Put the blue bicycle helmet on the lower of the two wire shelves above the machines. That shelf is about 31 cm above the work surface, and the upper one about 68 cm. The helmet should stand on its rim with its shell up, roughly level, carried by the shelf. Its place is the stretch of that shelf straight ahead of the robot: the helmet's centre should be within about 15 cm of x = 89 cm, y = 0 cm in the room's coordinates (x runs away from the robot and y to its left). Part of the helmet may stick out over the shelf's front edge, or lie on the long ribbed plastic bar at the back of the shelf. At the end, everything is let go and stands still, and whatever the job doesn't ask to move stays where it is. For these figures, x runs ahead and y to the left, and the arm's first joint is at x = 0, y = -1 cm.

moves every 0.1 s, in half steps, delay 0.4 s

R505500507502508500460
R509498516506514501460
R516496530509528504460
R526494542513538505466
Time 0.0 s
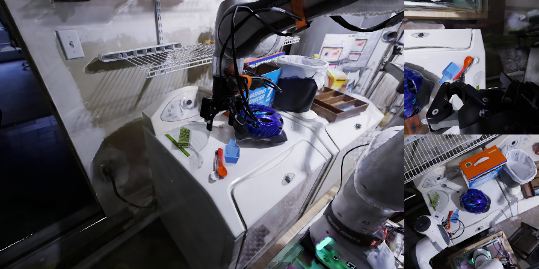C536 R513587382495598483418486445088e607490321

R537492550518546504475
R542488554520550504484
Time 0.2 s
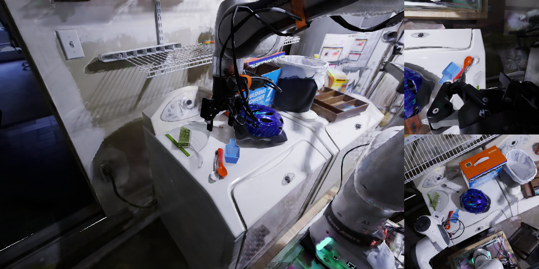C536 R513587382495598483418486445085e607490321

R546486554522552502494
R546486552522554500500
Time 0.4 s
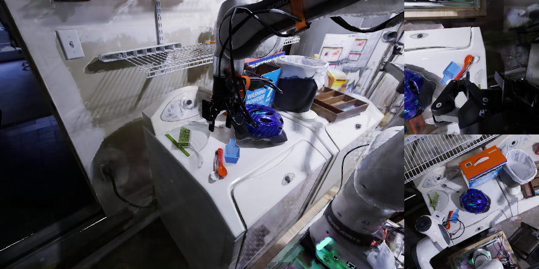C536 R513588384493599485414486450061e608490321

R546488552523554499500
R544488552523554499500
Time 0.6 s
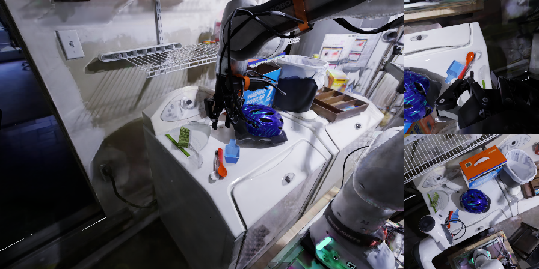C536 R515588388490599489409486460044e609490319

R544490554523554497500
R546490554523554497500
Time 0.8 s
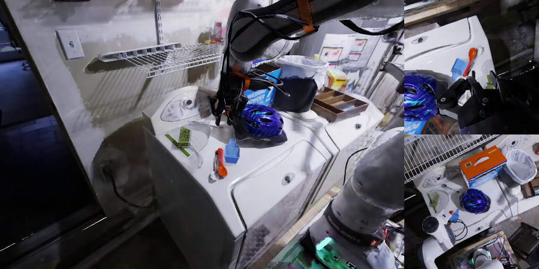C536 R517587392488599494405487471041e610490317

R546490554522552494500
R546488554522552492500
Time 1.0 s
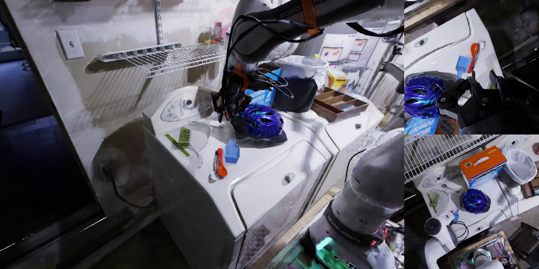C536 R520586396488599500402488484041e611491315

R544488554522552492500
R542488555522554492500
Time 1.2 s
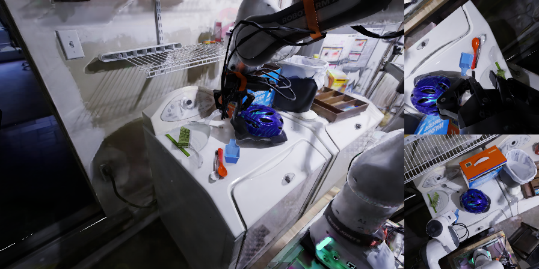C536 R522586400489599506401489496041e611491313

R542488555520554490500
R544486556520554490500
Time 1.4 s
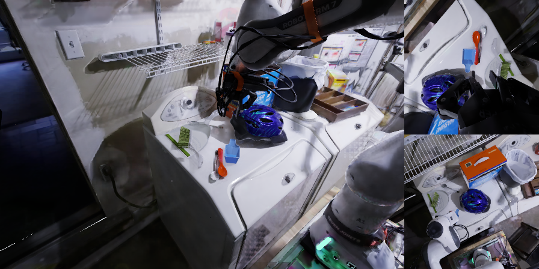C536 R525586404491599512401490509041e610492311

R541486557519552488500
R537484561519552488500
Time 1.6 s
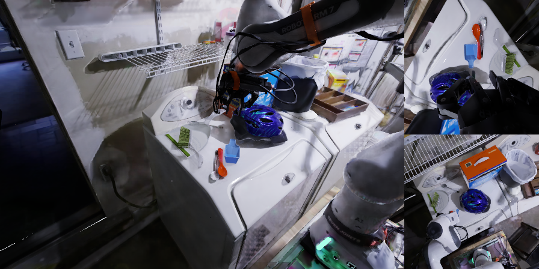C536 R527585408495598517403491521041e608492310

R534486562517552487500
R532490564513552486500
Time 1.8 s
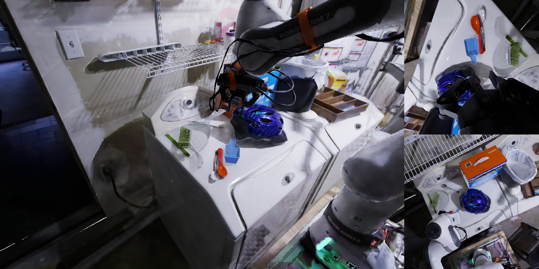C536 R530585411500598522406492533041e606492309

R532494564509554484500
R532496564508554483500
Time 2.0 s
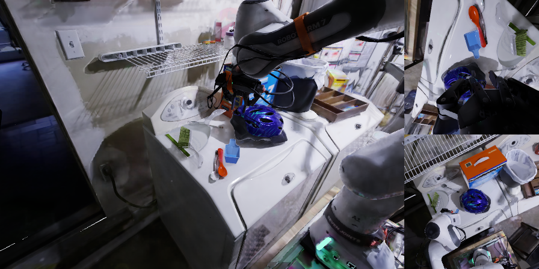C536 R534585415505596526411493545041e604492308

R530498563508554483500
R528498563506554483500
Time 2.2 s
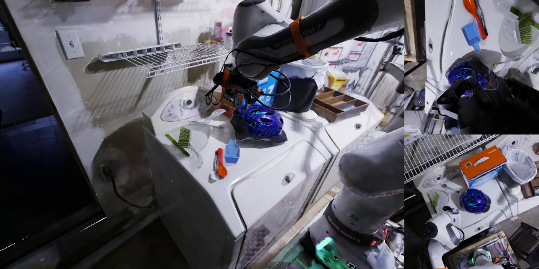C536 R536584419511595530417492555041e601492309

R528498563506554481500
R526498562504554480500
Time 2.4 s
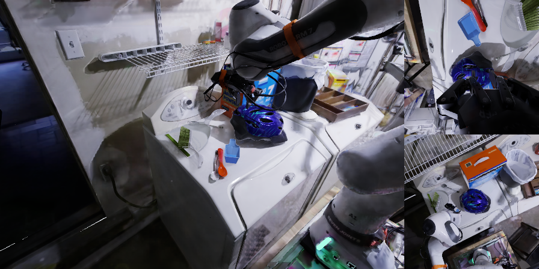C536 R539584423518593531425493565041e599491311

R526498564504554482500
R523500566502554482500
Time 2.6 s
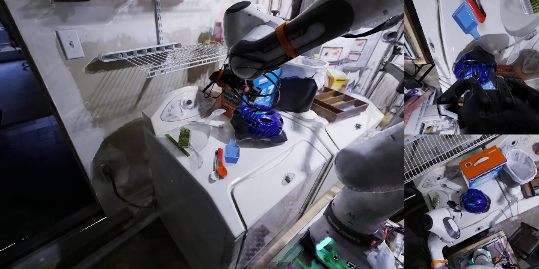C536 R542585427526592531434494575041e596491316

R525500566502554482500
R522500564499552484500
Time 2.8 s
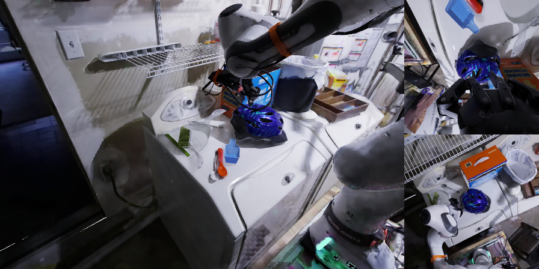C536 R545585431534590529444495583041e594490321

R512500551498540487500
R509500547498534489500
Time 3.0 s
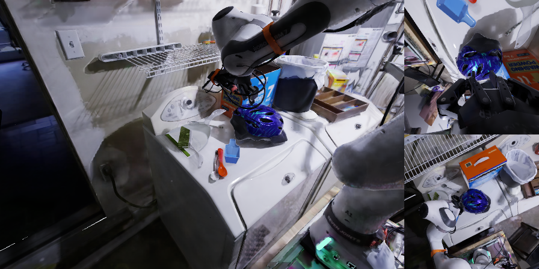C536 R548585434542587525455496589041e592490329

R508496540498530491500
R507494534498528491500
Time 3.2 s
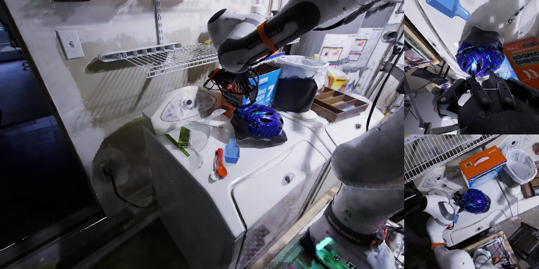C536 R550586438549585520467497594041e591491337

R506492530498524491500
R503492523497518493500
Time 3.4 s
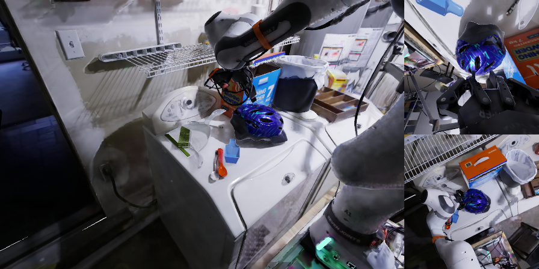C536 R552586442553583515476498597041e591492345

R502492521497516493500
R502492521499516494500
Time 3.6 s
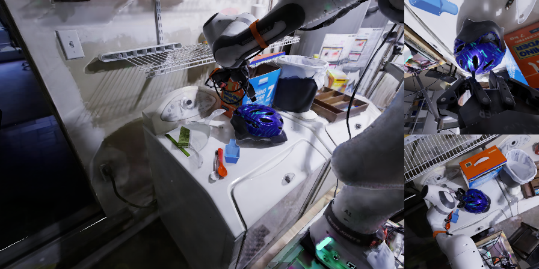C536 R553587444556582511483498598041e591494351

R504492521500518492500
R506492522498518491500
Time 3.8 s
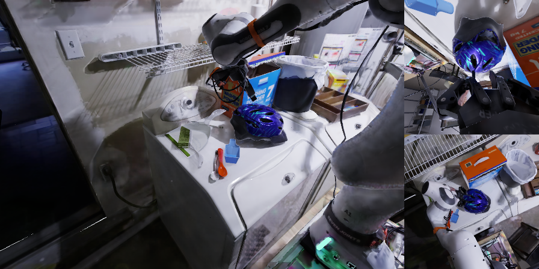C536 R554587446557582508488499599041e591495355

R502492519497514493500
R499494516499508496500
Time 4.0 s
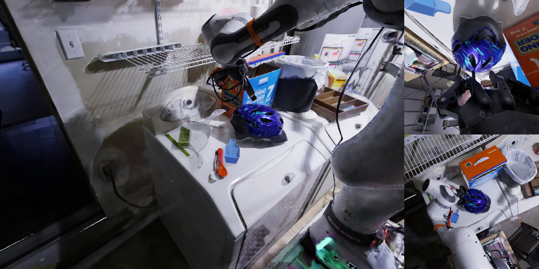C536 R554587447558581505492499600041e591496358

R498492512499506496500
R498490508
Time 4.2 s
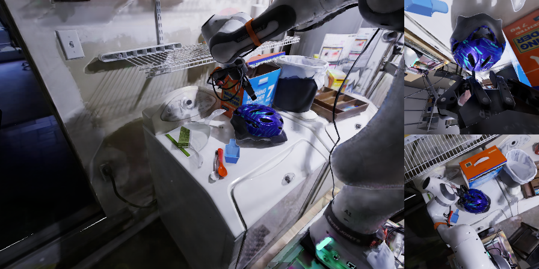C536 R555587448560580503495499600041e590497360

R499488506
R501488506
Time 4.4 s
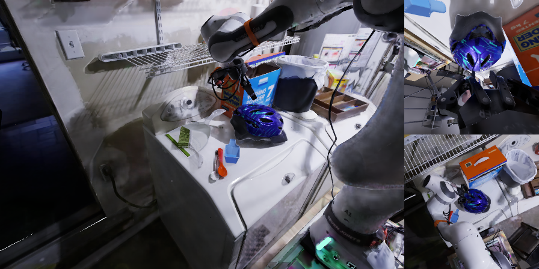C536 R555587449560580501498500600041e590498362

R499492506
R499496504
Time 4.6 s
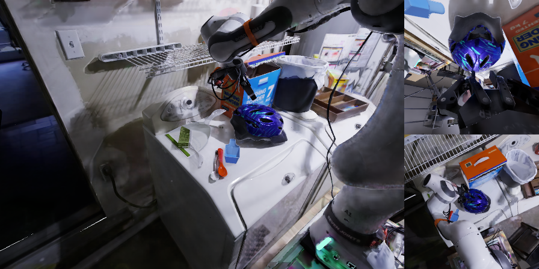C536 R555588449561580501499500600041e590498363

hold
hold
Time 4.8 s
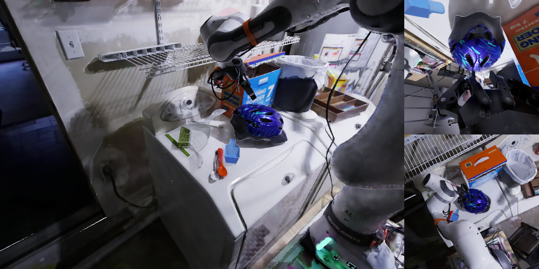C536 R555587449561579500500500600041e590499364

hold
hold
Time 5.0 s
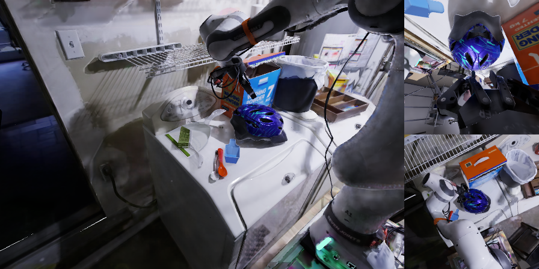C536 R555586449562579500500500600041e589499364

hold
hold
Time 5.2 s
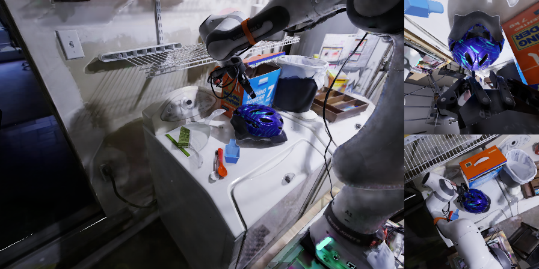C536 R555586450562578499501500600041e589499365

R503508496501500494500
R505516495501500486500
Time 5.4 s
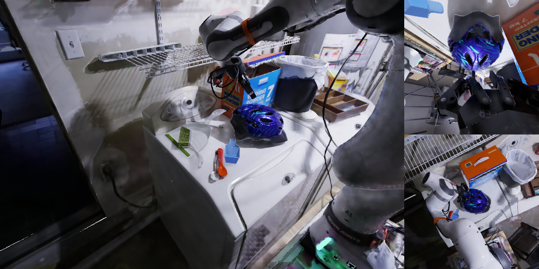C536 R555586450562578499501500600041e589499365

R506526493500500480500
R504534491499500477500
R501536494498500479500
R500526498499500485500
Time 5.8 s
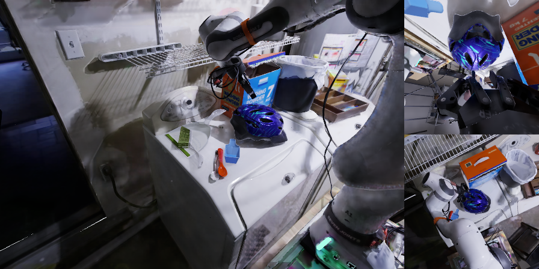C536 R555586450563578500501500600041e589500365

R500520500498500487500
R502516500500500488500
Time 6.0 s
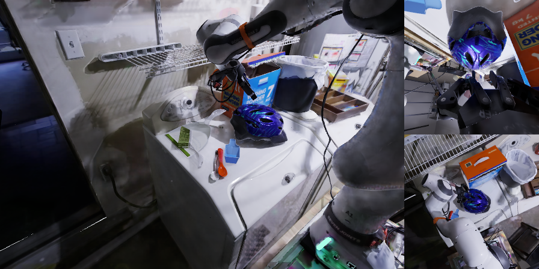C536 R556588449567574500501500600041e588501367

R502516500500502488500
R500518498499502485500
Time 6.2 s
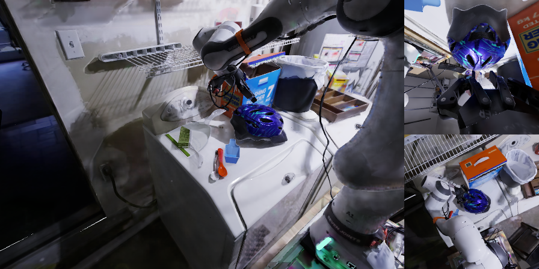C536 R556591448572570500500500600041e586502369

R500516498498500489500
R498512500499500494500
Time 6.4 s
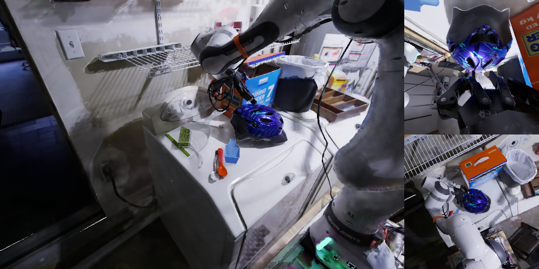C536 R556592448574567500500500600041e585504371

R498506502
R499500504
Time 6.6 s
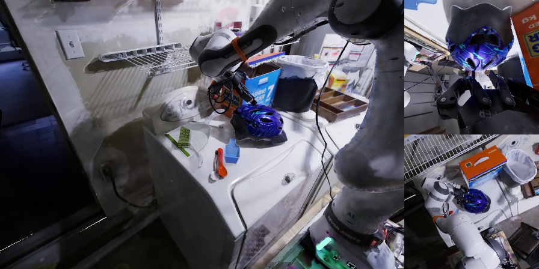C536 R557593448576565500501500600041e584505372

hold
hold
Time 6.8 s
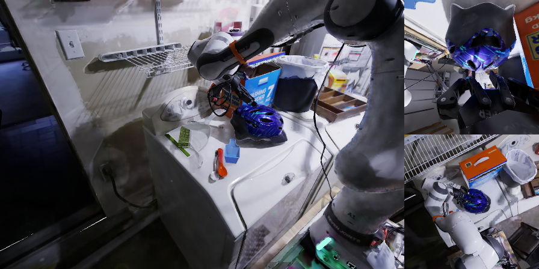C536 R557594447578562500501500600041e583506373

hold
hold
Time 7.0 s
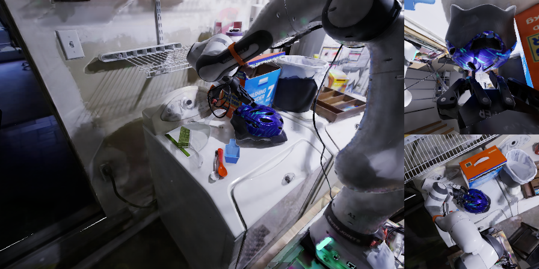C536 R557595447579561500501500600041e583506374

hold
hold
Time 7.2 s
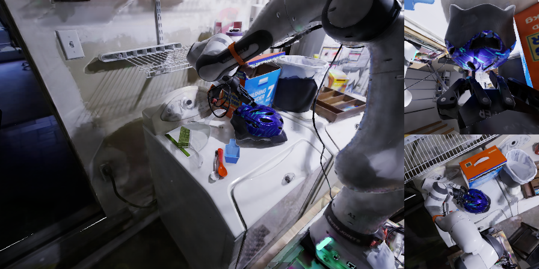C536 R557595447579561500501499600041e583506374

R502510498
R507518497
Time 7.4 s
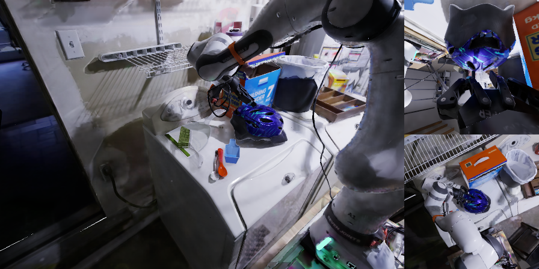C536 R557595448579561500501499600041e583506374

R509524498
R511528498
R513528497
R515528495
R513522495
